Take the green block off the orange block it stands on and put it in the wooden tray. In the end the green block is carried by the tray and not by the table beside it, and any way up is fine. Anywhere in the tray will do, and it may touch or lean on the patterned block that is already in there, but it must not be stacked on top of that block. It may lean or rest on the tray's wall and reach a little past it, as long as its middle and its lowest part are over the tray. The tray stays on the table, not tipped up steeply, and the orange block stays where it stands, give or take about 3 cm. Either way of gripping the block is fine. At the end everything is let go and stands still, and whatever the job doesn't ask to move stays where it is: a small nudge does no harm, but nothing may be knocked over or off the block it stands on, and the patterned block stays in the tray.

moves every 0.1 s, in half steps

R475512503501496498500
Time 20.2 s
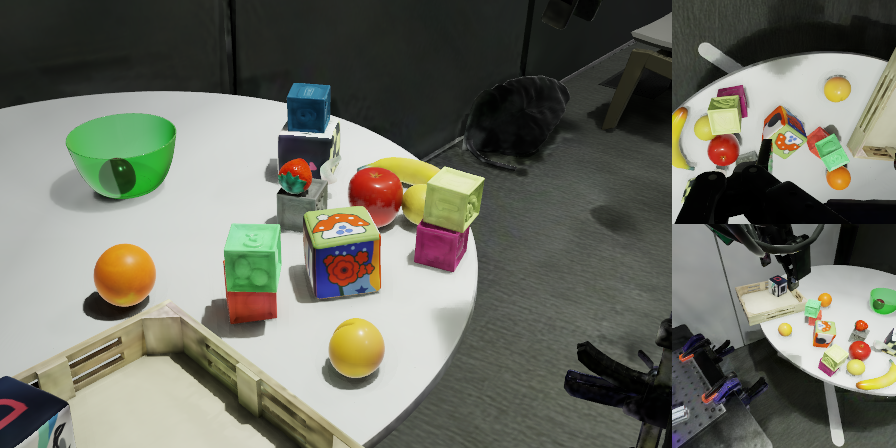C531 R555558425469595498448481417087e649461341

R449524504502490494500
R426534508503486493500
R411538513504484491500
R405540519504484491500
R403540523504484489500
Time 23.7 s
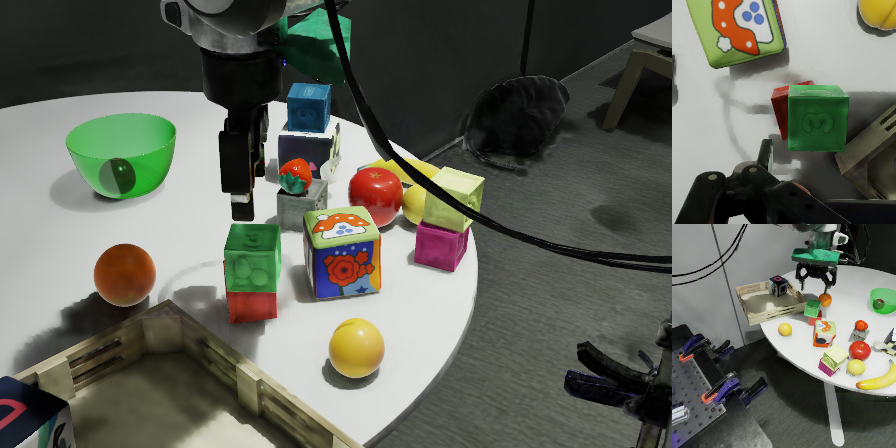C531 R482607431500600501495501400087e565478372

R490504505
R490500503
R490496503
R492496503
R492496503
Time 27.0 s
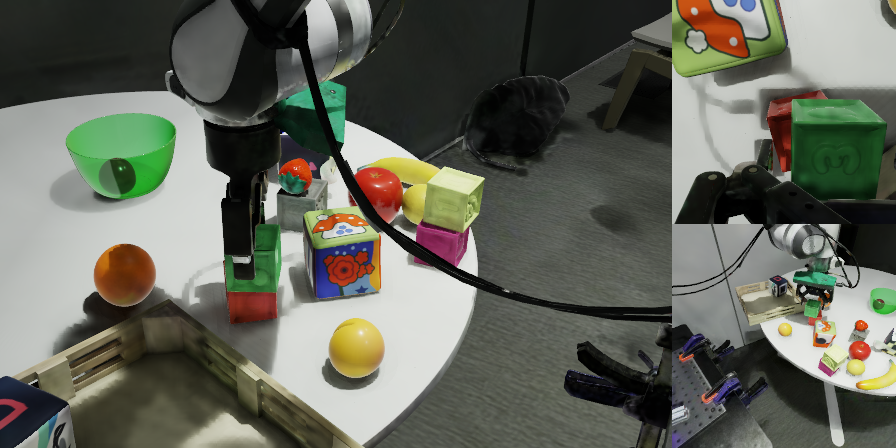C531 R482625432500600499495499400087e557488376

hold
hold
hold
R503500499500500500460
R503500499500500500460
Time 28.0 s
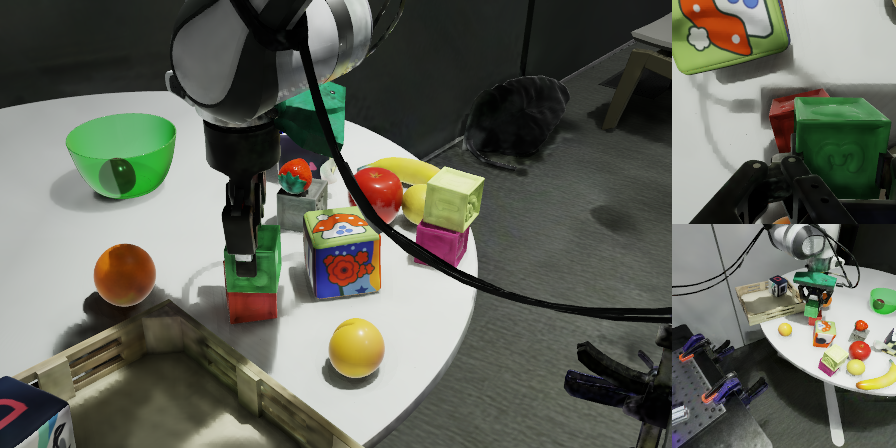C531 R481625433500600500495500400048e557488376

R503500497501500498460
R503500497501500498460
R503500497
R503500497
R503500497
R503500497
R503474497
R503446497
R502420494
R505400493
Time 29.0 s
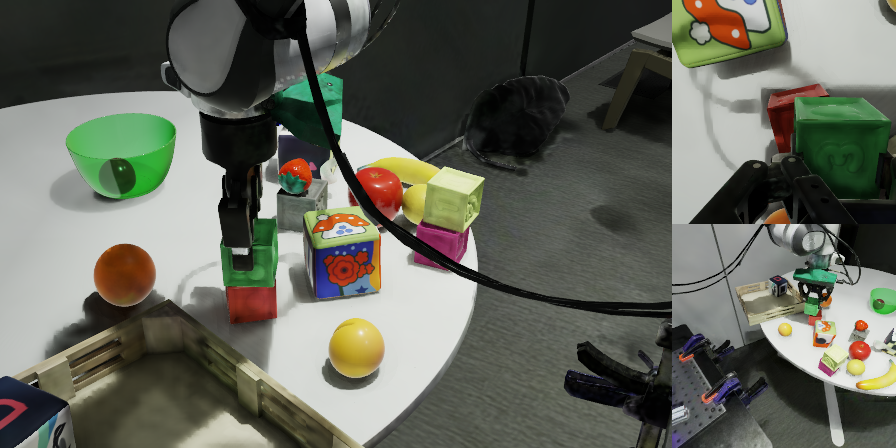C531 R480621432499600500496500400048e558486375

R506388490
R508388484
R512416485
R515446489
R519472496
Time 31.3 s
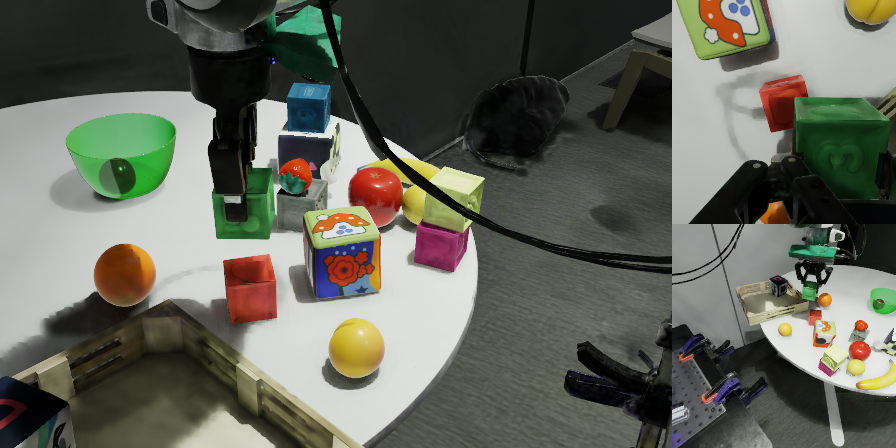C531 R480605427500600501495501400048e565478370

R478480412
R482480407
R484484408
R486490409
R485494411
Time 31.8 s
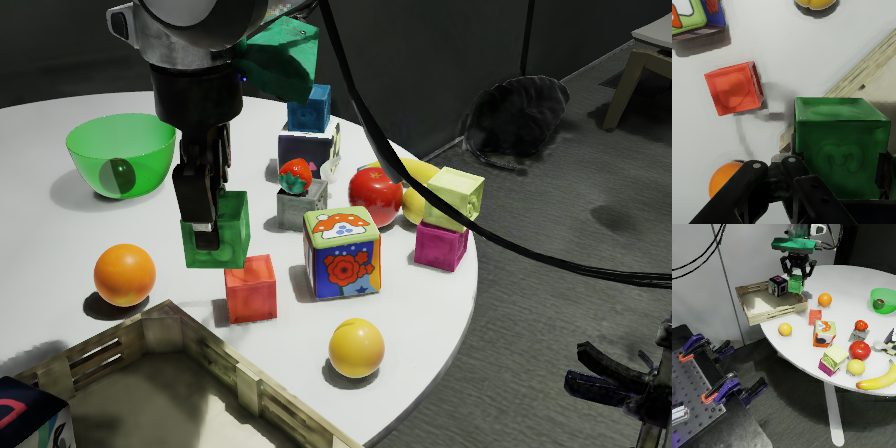C531 R475603412501600501496501400048e565475364

R484500413
R482504414
R481510416
R478514417
R480522419
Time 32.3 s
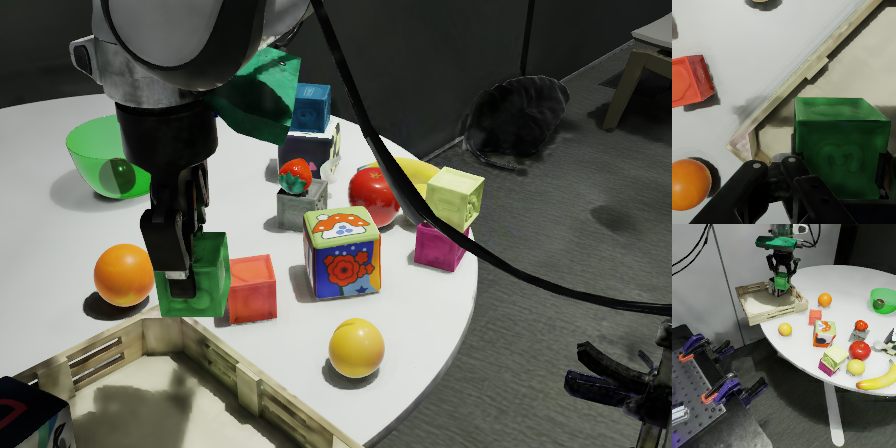C531 R472604394502600500496500400048e565475359

R478532423
R477546431
R477560438
R476576452
R478588462
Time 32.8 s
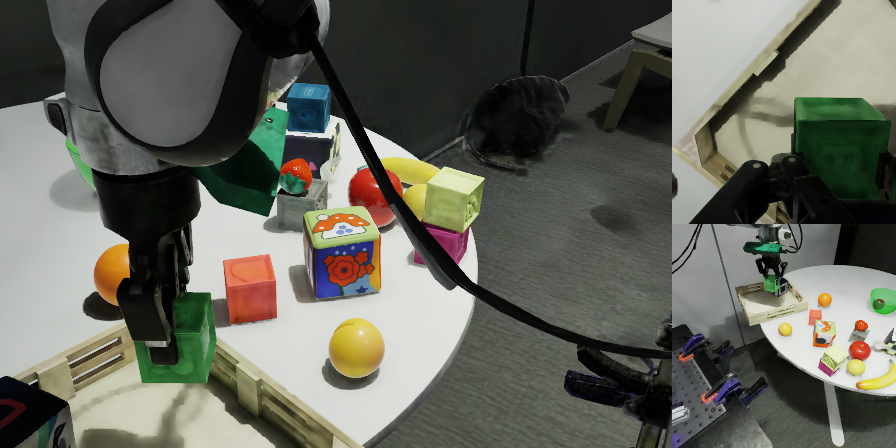C531 R470611381502600500496500400048e562477355

R480596475
R480596486
R479576494
R477566498
R475556499496502505490
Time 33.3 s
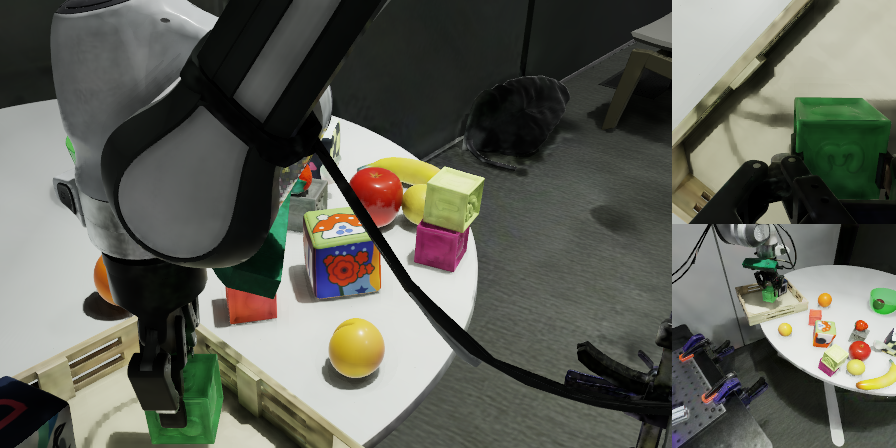C531 R471625378503600502497502400048e556483354

R473552498496504505490
R473550498496504505490
R473540498495504507490
R473536498495504507490
R473532498495504507490
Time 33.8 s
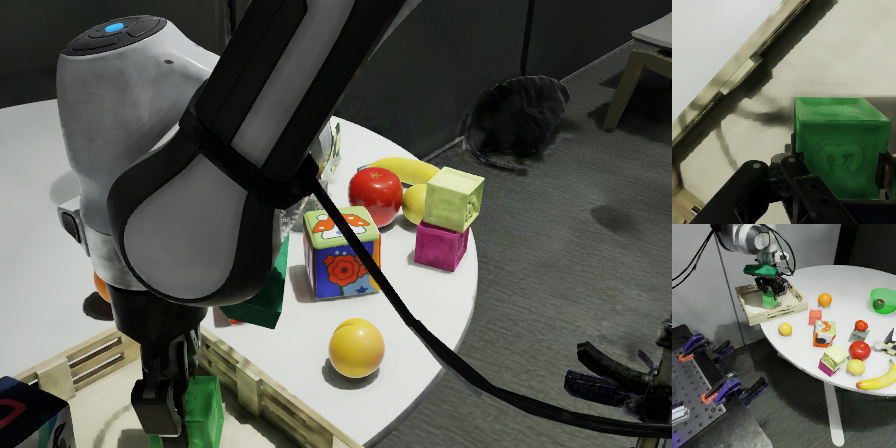C531 R471631378502600502497502400048e553487354

R475532499494504504490
R475532499494504504490
R475534499494504504490
R475532499494502504490
R475526499495502507490
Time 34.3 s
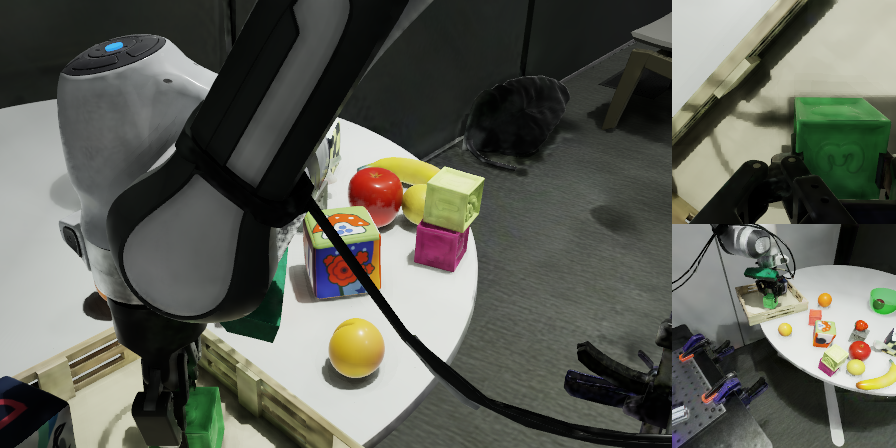C531 R470634378503600502497502400048e552489355

R475522497495502507490
R477516498495502507490
R479514498494502504490
R479514498494504504490
R479514498494504504490
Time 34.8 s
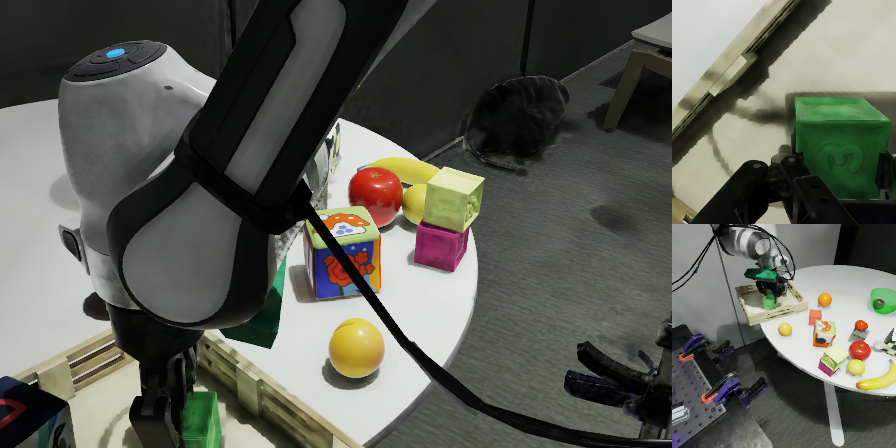C531 R470635378502600502496502400048e551490355

R481512499496502505490
R487510501
R493506502
hold
hold
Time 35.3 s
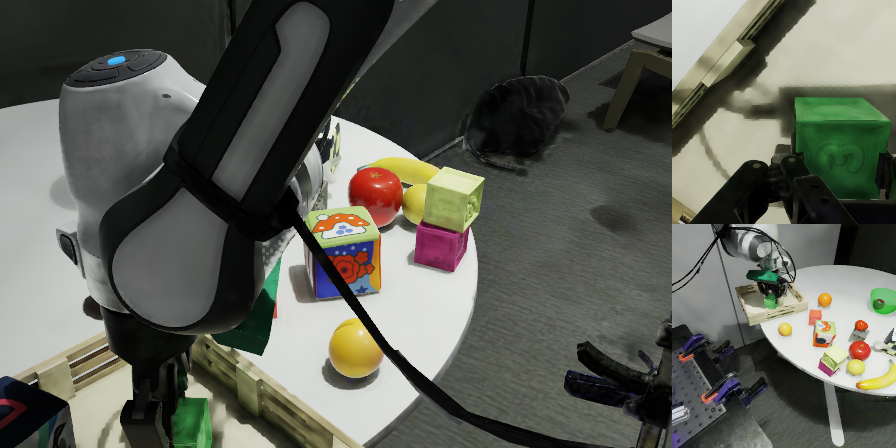C531 R467637378500600500495500400048e550492356

hold
hold
hold
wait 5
R503498499501500498531
R503498499500500500531
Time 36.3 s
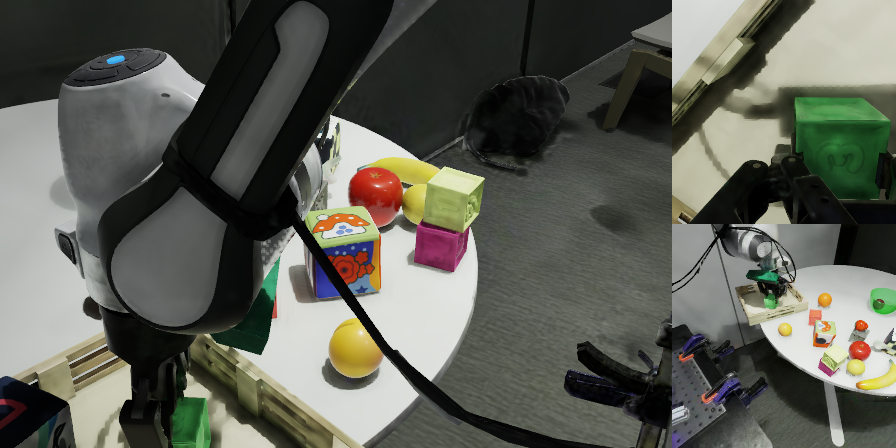C531 R467637378500600500495500400048e550492356

R503498499500500500531
R503498499500500500524
R503498499501500498515
R503498499501500498507
hold
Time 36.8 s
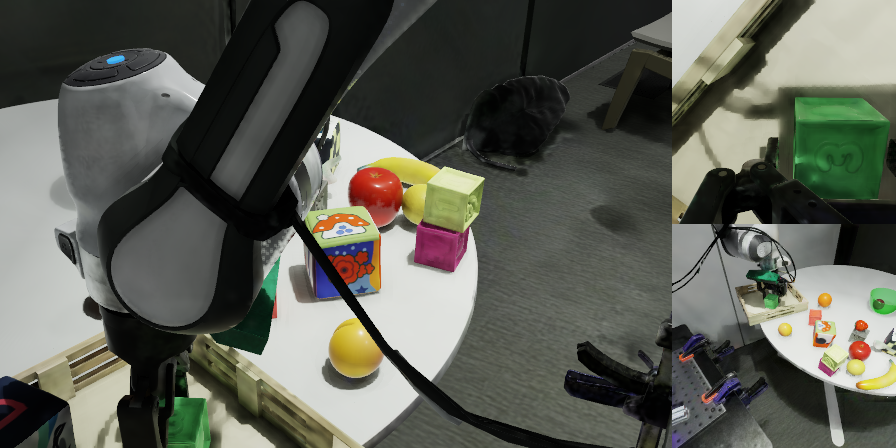C531 R467637378500600500495500400079e550492356

hold
hold
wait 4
R501474503
R501450503
R499430502
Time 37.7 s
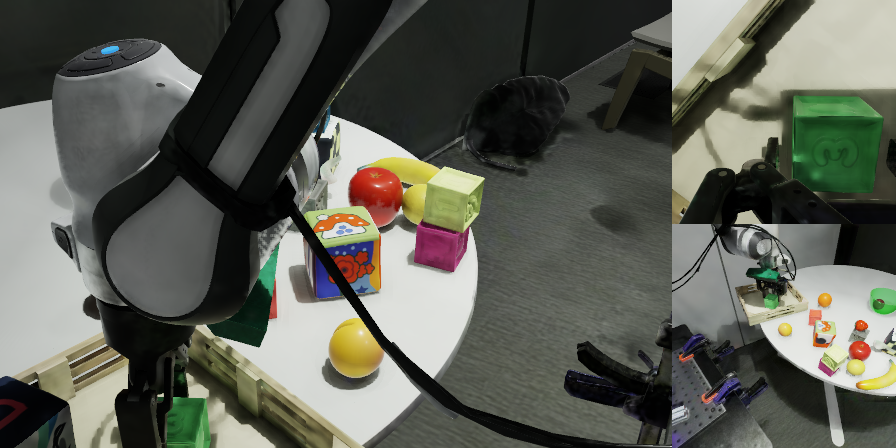C531 R467634378500600500495500400079e551490355

R502418501
R506414500
R513416501
R515420501
R517422500
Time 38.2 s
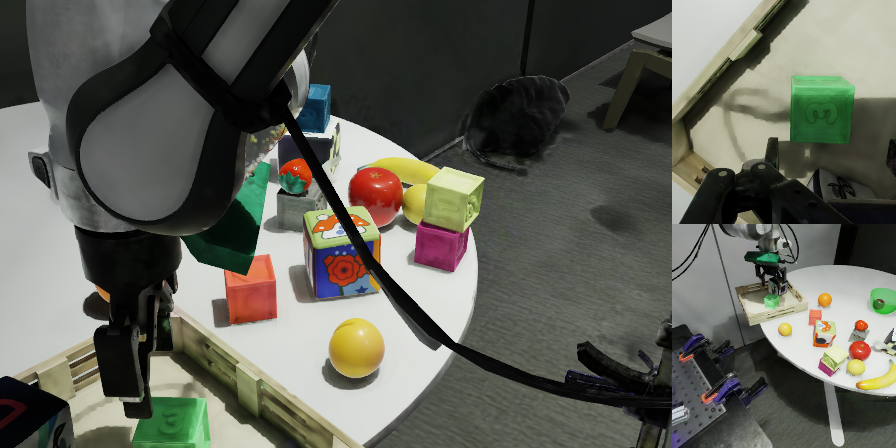C531 R466620378500600499496499400079e557483355

R515446501
R515470501
R515490501
R512504502
R510506502
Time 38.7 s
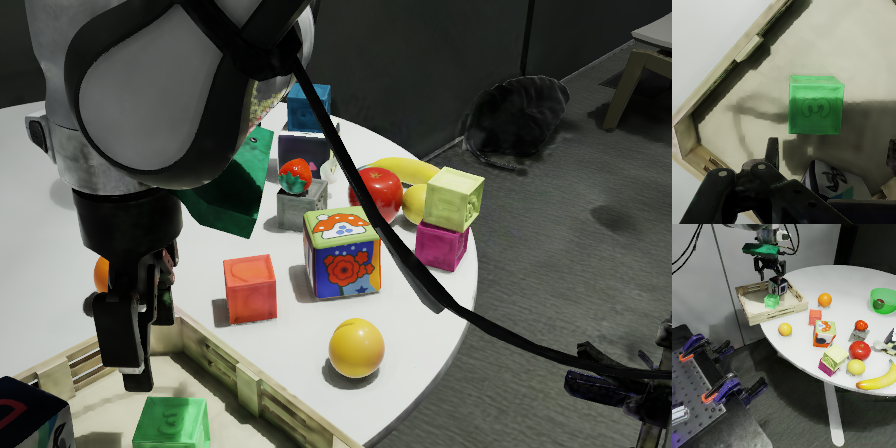C531 R467612377500600499496499400079e561478355

R507504503
R503502503
hold
hold
hold
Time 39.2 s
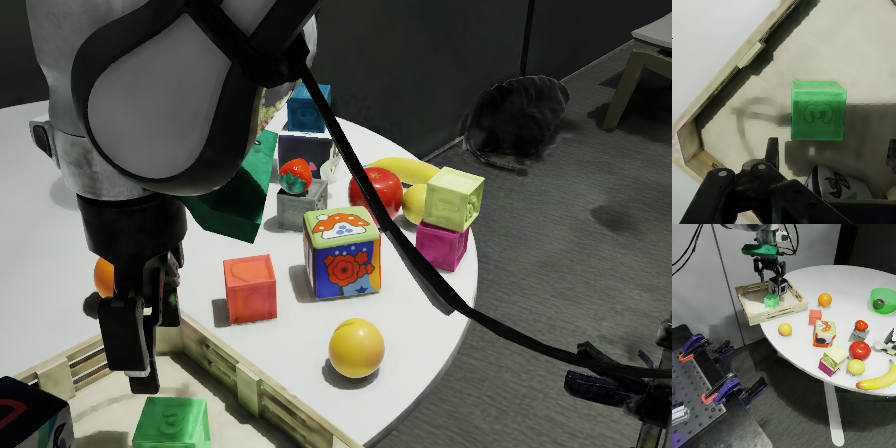C531 R468613378501600500495500400079e561478354

hold
hold
hold
hold
hold
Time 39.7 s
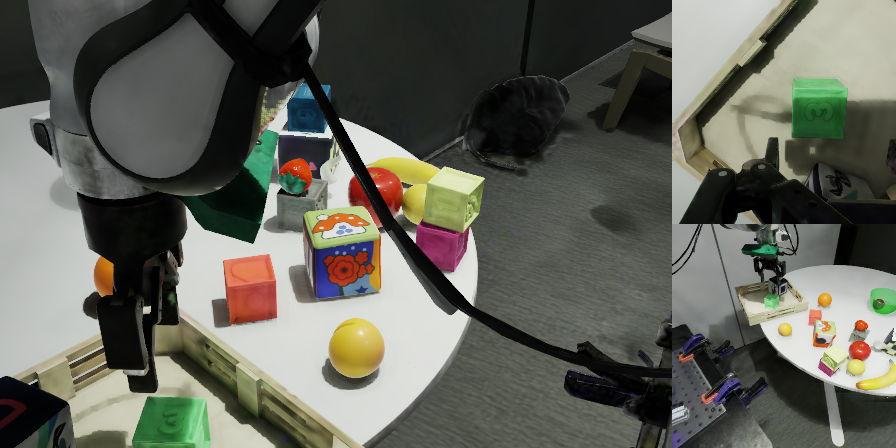C531 R467613378500600500495500400079e561478354

hold
hold
hold
hold
hold
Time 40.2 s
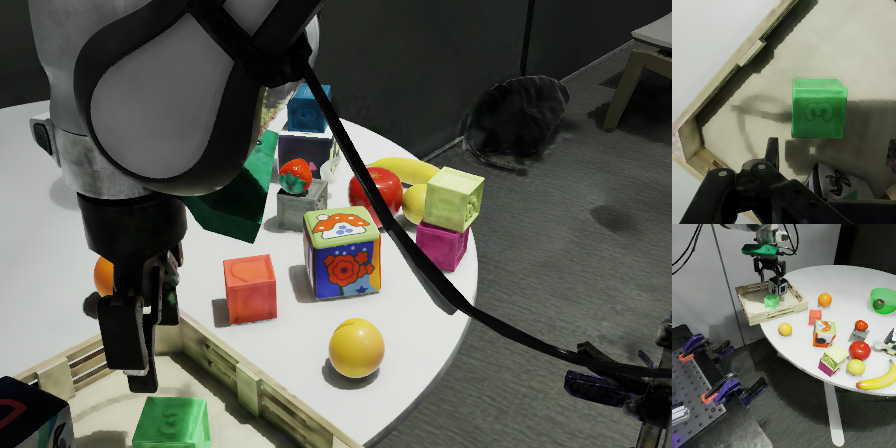C531 R467613378500600500495500400079e561478354

hold
hold
hold
hold
hold
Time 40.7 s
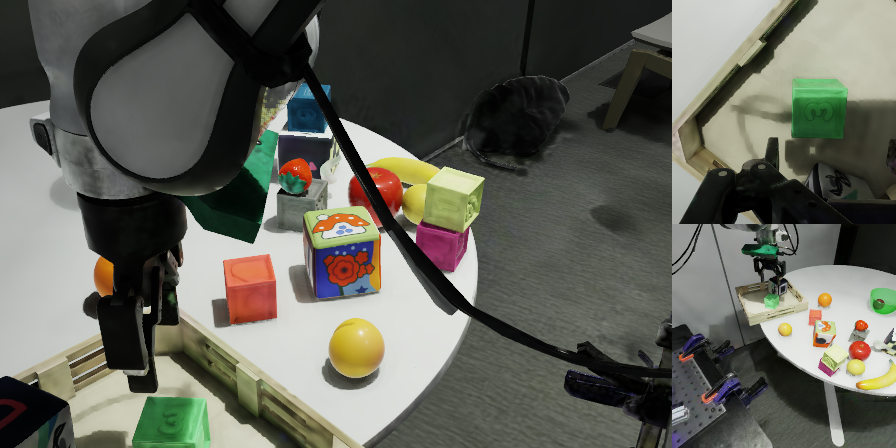C531 R467613378500600500495500400079e561478354

done
